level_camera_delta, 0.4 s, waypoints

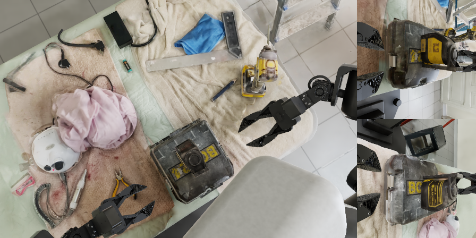R 199 970 132, -68 62 -39, -50 -1 86, 39. L -88 967 -38, 68 61 41, 51 1 -86, 40. Camera 1076, 0 98 19, 100 0 0

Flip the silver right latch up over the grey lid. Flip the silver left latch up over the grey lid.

R499498500500500501501 L499501498500500500499
